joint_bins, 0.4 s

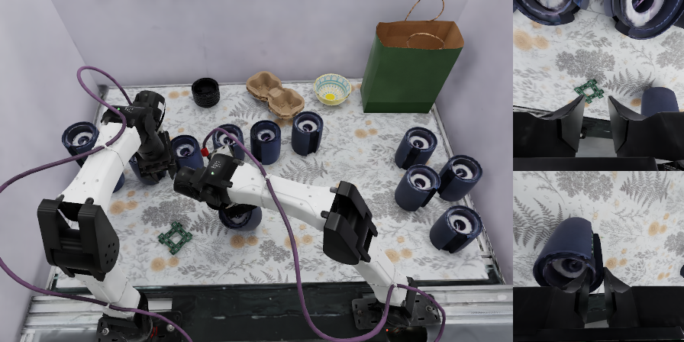R joints 63 125 119 -82 33 46, 247 28 137, 51 -22 -83, 19 -91 36, 17. L joints -12 99 91 -68 -5 -24, 334 237 159, 26 3 -97, 23 -97 3, 34. Camera -178 11 952, 54 -1 -84, -6 -100 -3

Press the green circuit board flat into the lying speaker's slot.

97 112 116 135 86 135 0 128 129 128 128 128 128 93
